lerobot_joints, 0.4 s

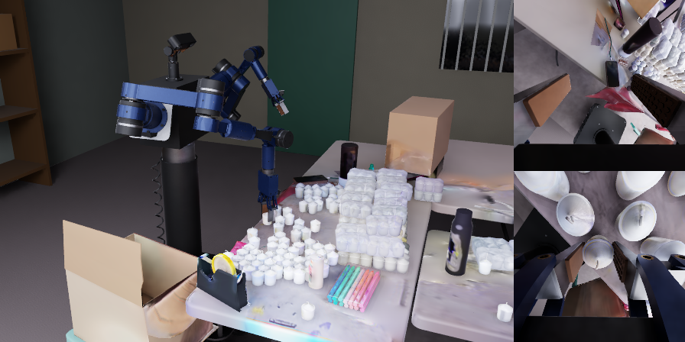R joints -3 71 -74 94 72 18, 389 -117 36, 0 0 -100, 76 -65 0, 36. L joints -53 -77 -153 88 -107 136, 273 485 298, 55 0 -83, 47 -83 31, 75. Camera 932 -1742 847, -32 88 -34, 94 34 0
{"right_j1.pos": -3.4, "right_j2.pos": 70.7, "right_j3.pos": -73.7, "right_j4.pos": 93.8, "right_j5.pos": 71.8, "right_j6.pos": 17.5, "right_grip.pos": 48, "left_j1.pos": -52.8, "left_j2.pos": -76.5, "left_j3.pos": -152.7, "left_j4.pos": 87.8, "left_j5.pos": -106.8, "left_j6.pos": 136.4, "left_grip.pos": 100}

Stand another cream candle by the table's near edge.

{"right_j1.pos": -3.8, "right_j2.pos": 70.9, "right_j3.pos": -73.5, "right_j4.pos": 93.5, "right_j5.pos": 71.6, "right_j6.pos": 17.6, "right_grip.pos": 65, "left_j1.pos": -52.8, "left_j2.pos": -76.5, "left_j3.pos": -152.7, "left_j4.pos": 87.8, "left_j5.pos": -106.8, "left_j6.pos": 136.4, "left_grip.pos": 100}
